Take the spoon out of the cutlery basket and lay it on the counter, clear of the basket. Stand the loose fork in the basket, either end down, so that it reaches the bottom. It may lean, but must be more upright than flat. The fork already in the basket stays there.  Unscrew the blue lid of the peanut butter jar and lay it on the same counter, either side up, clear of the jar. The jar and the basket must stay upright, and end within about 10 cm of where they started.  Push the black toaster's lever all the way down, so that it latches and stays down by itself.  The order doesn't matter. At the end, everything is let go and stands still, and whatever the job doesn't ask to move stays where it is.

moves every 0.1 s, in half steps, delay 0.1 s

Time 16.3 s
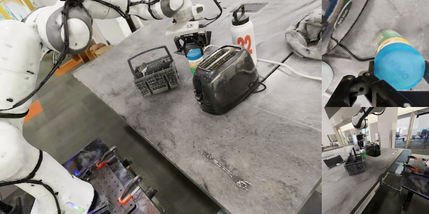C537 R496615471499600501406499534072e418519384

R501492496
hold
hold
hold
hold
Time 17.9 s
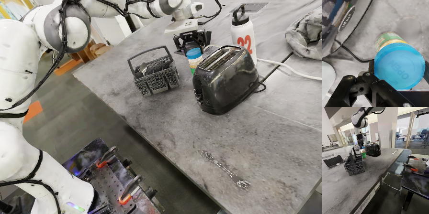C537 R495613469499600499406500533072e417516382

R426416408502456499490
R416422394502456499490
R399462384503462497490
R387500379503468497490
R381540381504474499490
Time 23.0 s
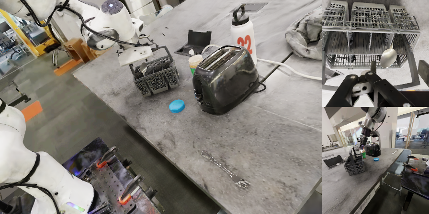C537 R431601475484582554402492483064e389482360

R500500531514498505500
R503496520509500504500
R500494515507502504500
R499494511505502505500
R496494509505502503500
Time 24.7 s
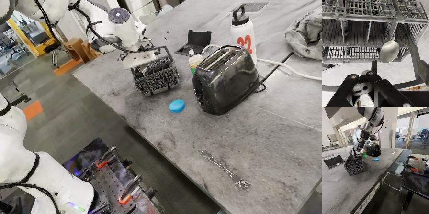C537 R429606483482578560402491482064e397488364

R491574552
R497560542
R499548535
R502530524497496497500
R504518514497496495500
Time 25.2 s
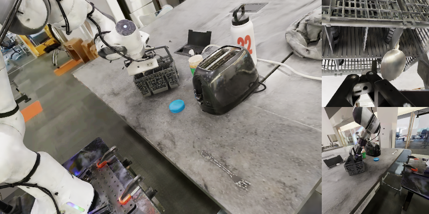C537 R427616490480577560402489481064e405495370

R504508507497496495500
R502504501497496495500
R502504499497496497460
R502506499497496497460
R499506498497498497460
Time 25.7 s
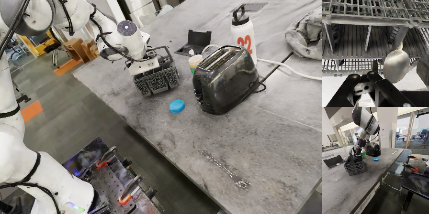C537 R428617491480578560402491480052e406496371

R498504501498500499468
R505490495498506501478
R511476487498510501480
R519458476498516501480
R526438466498522501480
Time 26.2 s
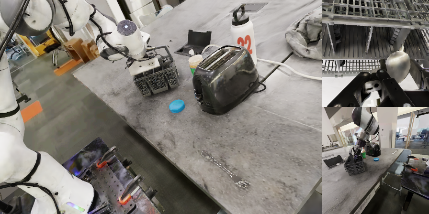C537 R429616491482578560402491482040e405495371

R532420456498528501490
R533408444498534501490
R526390443498532501490
R516378444498528501490
R506372451498520501490
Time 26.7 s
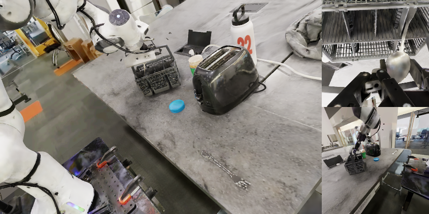C537 R436601489492578562400492498040e397488366

R496372453497512503490
R491398457495508503490
R489428459494506502490
R486464462494504502490
R485490467495502503490
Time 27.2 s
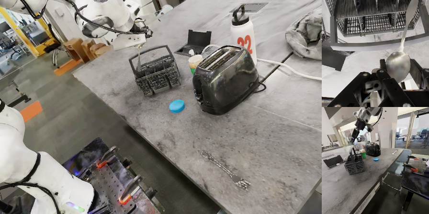C537 R438582487496577564400493503040e385481360

R486504471495500503490
R488506472495500503490
R489504476495500503490
R489502476
R490498480
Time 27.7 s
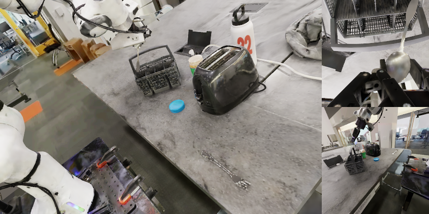C537 R437582485495578562400491503040e383480359

R494496485
R497496488
R500498494
hold
hold
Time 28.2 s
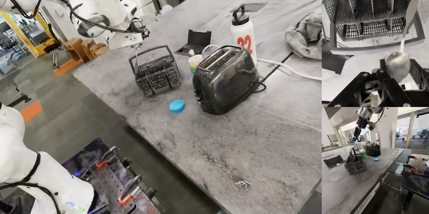C537 R436582482495579561400491504040e381479358

R501502504
R500502506
R500502506
R500502506
R500502506
R501502504
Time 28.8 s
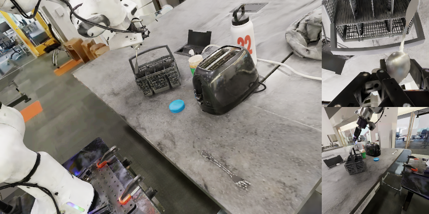C537 R436582482495579561400491504040e381479358

R501502504
R503502503
R503502503
R509506485496510509490
R514510465492520517490
R525520429483534529490
R531526399475546540490
R535526377471554545490
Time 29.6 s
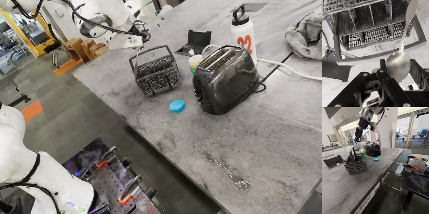C537 R439585476493582557404479518040e382479357

R535522367467556548490
R530518364467558548490
R527516367467560548490
R525520367467560548490
R523526370469560548490
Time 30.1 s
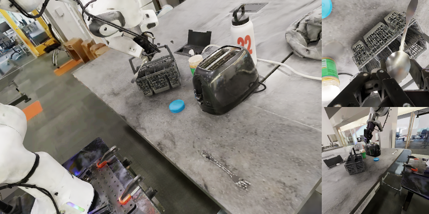C537 R447592453483589543429459557040e382478353

R524536372469560548490
R522544374469562548490
R523560378469562548490
R523572384469562548490
R523590386469562548490
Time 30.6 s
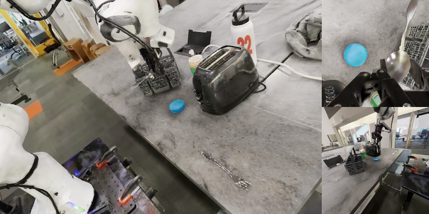C537 R453601428472590534472458586040e387479350

R524602388469562548490
R526610389469562548490
R527614391469562548490
R530616395469564548490
R535614398469564548490
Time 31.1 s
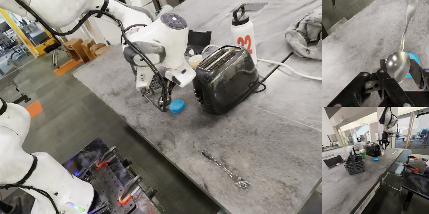C537 R457622404459586530520476595040e402485348

R537612405473560545490
R536610412474556542490
R529594445481538530490
R522580473489522520490
R515560500494508510490
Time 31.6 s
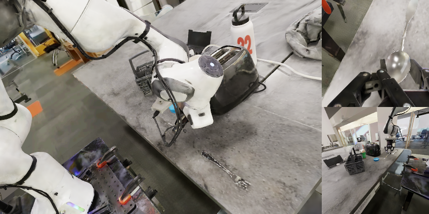C537 R461640387451581533551497586040e417495346

R511544511497502505490
R511526511
R513514511
R513506509
R510502508
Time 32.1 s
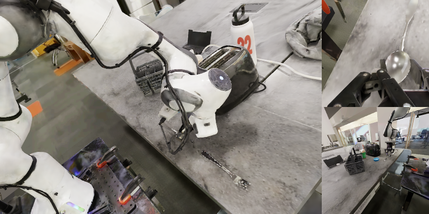C537 R461647387448579533553500585040e423501347

R508502508498502499522
R508504506498502499522
R508504506499500498522
R505504503499500498515
R504504501500500500505
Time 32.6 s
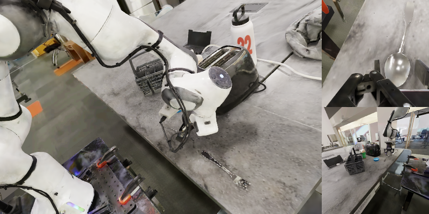C537 R462647388448579532553500585062e423501347

R502504499
hold
hold
hold
hold
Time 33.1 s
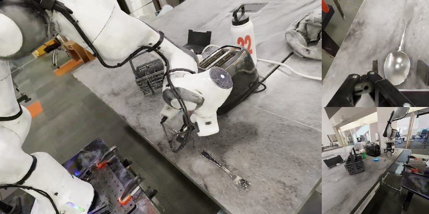C537 R463648388448579532553501585062e423501348

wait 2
R501476502
R501454502
R516428473502508499500
R531404444502516501500
R551398406503524503500
R565400379505532505500
R574418364505536505500
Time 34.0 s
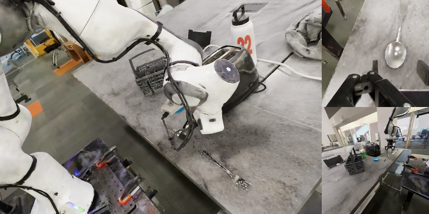C537 R471636377452580536560500580062e420498343

R577438362505536505500
R578466365506536507487
R580486371508536506487
R577506386508532506483
R573520400506528509493
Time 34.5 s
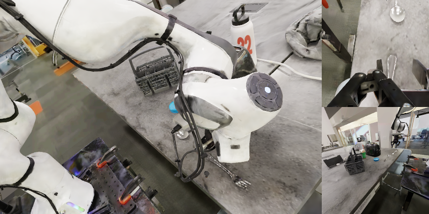C537 R486629349462579548578499563049e421498333

R556522429506520507492
R542518456506516507500
R526508481505510505500
R514500496505504505500
R507494504503502505500
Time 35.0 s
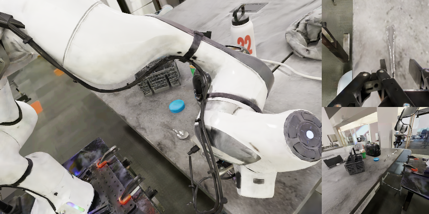C537 R494633338465578552583500556040e426504328

R503492505
R501492504
R499494504
R499496502
hold
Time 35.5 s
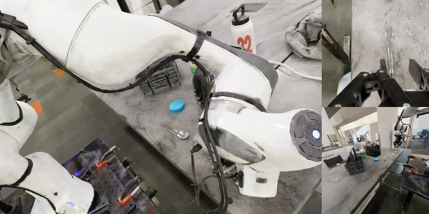C537 R494632339464577553583501556040e427505327

hold
hold
hold
hold
hold
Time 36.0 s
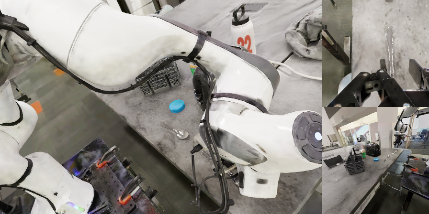C537 R494632339464576553583501555040e427506327

hold
hold
R497514503
R495530505
R492556508499502498500
R490580511
